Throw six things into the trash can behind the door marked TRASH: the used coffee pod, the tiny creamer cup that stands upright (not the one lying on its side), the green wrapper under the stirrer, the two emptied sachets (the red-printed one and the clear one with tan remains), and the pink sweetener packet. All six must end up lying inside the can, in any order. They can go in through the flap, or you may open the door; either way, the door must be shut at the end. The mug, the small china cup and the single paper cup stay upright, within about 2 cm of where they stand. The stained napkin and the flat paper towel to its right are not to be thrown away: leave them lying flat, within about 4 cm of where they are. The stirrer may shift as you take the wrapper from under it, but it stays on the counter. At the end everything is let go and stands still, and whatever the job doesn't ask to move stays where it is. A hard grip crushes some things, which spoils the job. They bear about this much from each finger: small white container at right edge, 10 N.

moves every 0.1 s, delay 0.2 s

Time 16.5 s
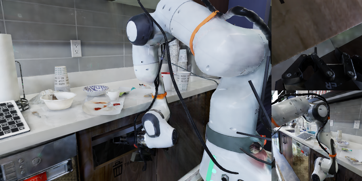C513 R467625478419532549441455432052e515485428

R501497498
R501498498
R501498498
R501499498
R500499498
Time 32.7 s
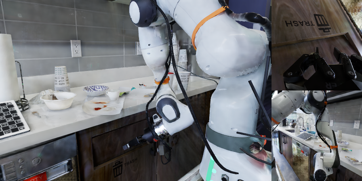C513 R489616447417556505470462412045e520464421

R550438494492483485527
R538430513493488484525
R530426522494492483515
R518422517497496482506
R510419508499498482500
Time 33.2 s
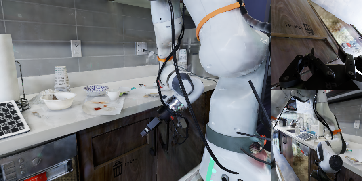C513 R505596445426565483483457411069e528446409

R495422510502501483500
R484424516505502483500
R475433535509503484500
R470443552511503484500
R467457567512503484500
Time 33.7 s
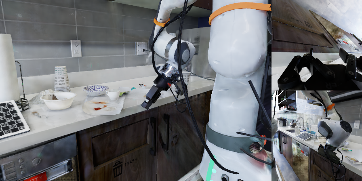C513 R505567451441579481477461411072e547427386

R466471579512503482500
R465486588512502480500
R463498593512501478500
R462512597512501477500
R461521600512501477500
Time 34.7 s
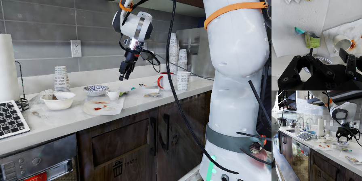C513 R478547502469595508465496406072e531433392

R497516515501499494500
R497513511501499494500
R496513509501499495500
R496514507500499495500
R497513505500499496500
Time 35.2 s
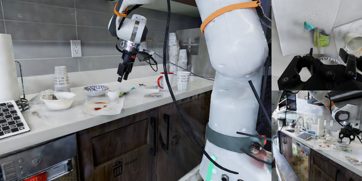C513 R478549507472596510465499406072e526437396

R500510503499499497500
R501505501
hold
R501496498
R501495498
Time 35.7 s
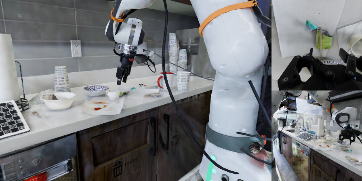C513 R477553508476597510466501406072e522440398

R501496497
R501497497
R501497496
R501497497
R501498497
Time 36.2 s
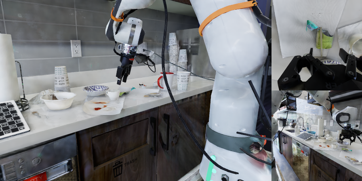C513 R477552509476597509466500406072e522440399

R501499497
R501500497
R501501497
R501501497
R500501498
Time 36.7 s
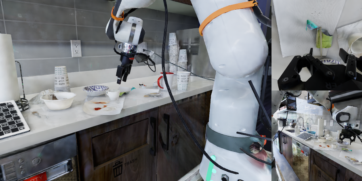C513 R477552508476597509466500406072e523440398

hold
hold
hold
hold
hold
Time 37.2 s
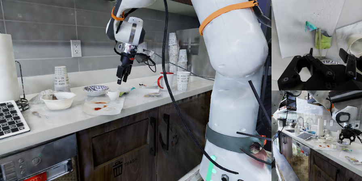C513 R477552508476597508466500406072e523440398

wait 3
R502511501501502500500
R503521501501503500500
R502531501501504500500
R500538501500504501500
R497539503500503501500
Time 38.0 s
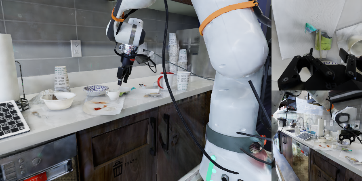C513 R478555507477597510465501406072e522440398

R497537505
R498530507
R498524507
R498516507
R497510507
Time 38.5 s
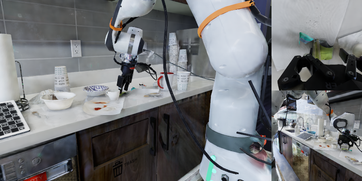C513 R479565506478597510462501408072e520443400

R496507507
R496506507
R497505507
R497504506
R497503505
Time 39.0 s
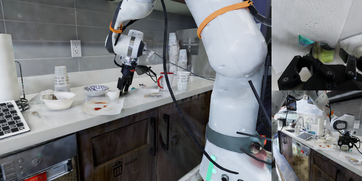C513 R479567506477597510462500407072e519444401

R497501503
R498500501
hold
hold
hold
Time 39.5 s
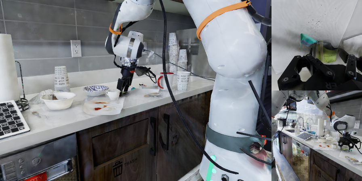C513 R478568508476597510463501407072e518446403

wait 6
R501499499500500500460
R501499499500500500460
R501499499500500500460
R501499498500500500460
R501501498500500500460
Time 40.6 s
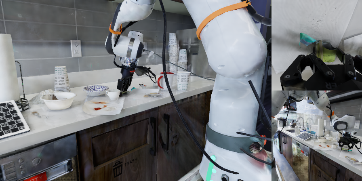C513 R477568508476596511463501407057e518446403

R501501498500500500460
R502498499497500494460
R502495499495500489490
R505492499493501483490
R506491502493501479490
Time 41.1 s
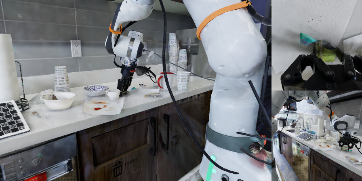C513 R478568507478597508463500407057e517446402

R515492503493501477490
R524494503494501477490
R534496503496501483490
R540497502499501488490
R544494499500501493490
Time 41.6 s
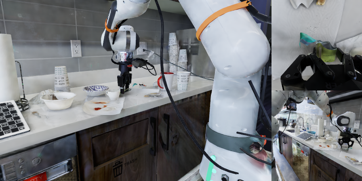C513 R483564504498600499464498407057e515447401

R546491495501501496490
R543484490501500499490
R540478487502499502490
R534472487503498503490
R529470487504498504490
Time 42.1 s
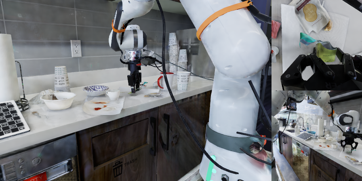C513 R499563505504600497461499408057e517445400

R518477490504498503490
R508485492503498502490
R502492495502498500490
R500496498502498499490
R500498501503498498490e506496498
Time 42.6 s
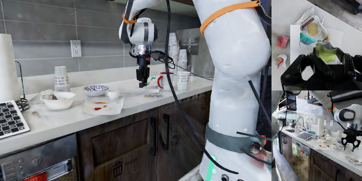C513 R508555501499600498461498408057e526437396

R501497502503498498490
R500497501
R499497500
R500497501
R501498501
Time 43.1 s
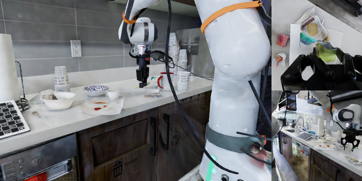C513 R507555501501600501463501407057e527436395

hold
hold
hold
hold
hold
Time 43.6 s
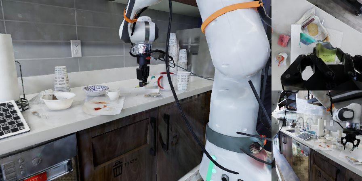C513 R508554501500600501462501407057e528436395

hold
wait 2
R508500485497502508490
R516500469494504516490
R525499448490507527490
R529495434489508536490
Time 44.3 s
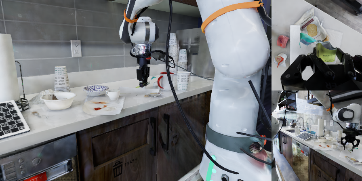C513 R509555500499600499461499408057e530435395

R530495425487510540490
R527495420486511542490
R520508422486514540490
R515521427487516536490
R503544439489518527490
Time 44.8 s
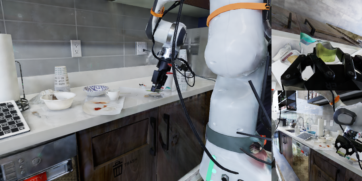C513 R522558477461591486454467417057e546428391

R493561451491518519490
R481573461495515511490
R473581466497511506490
R466584471502506502490
R463584475507502500490e447546549
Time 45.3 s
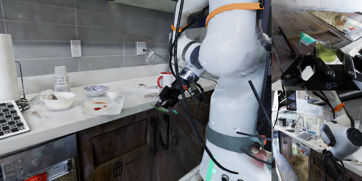C513 R521578451431571487450441436057e545432396

R460582489516496500490e448551545
R457579502522492500490
R452567526529494500490
R447558546533496500490
R444547559533503502490
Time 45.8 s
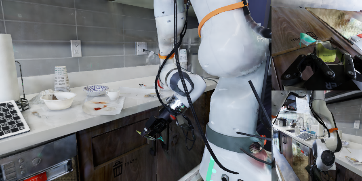C513 R503604442430571496454450427057e527446409

R443539565531509505490
R451534563525513508490
R456529563521515512490
R460525565518516516490
R460520570516517519490e479559520
